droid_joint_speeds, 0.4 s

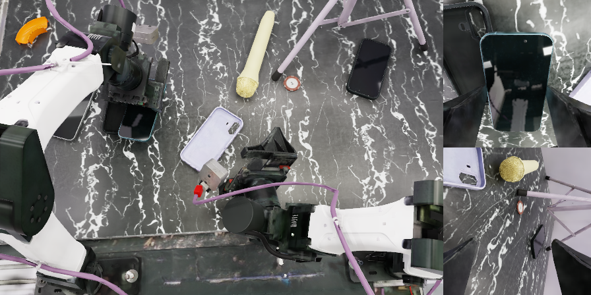R joints 76 97 33 26 64 -32, 229 -54 84, 95 13 -27, 30 -35 89, 89. L joints -15 105 75 -42 5 -1, 352 193 59, 26 -17 -95, -27 -96 10, 71. Camera -5 35 798, 32 -1 -95, -5 -100 -1

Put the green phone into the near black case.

[-0.28, -0.30, -0.07, -0.41, -0.09, 0.58, 0.00, 0.09, 0.07, -0.08, 0.16, -0.09, -0.01, 0.66]
